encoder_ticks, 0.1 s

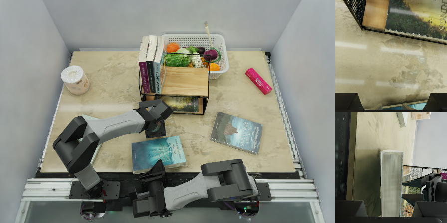R joints 100 116 62 -20 67 -15, 98 40 58, 89 27 -37, 37 7 93, 20. L joints -49 97 61 -36 -14 -54, 229 57 46, 38 -7 -92, 10 -99 12, 35. Camera -154 8 959, 49 0 -87, 1 -100 0
3191,3366,2752,1819,2814,1882,20,1495,3150,2743,1639,1887,1437,35

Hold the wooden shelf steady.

3197,3365,2755,1809,2827,1890,0,1598,3008,2598,1825,2070,1667,40
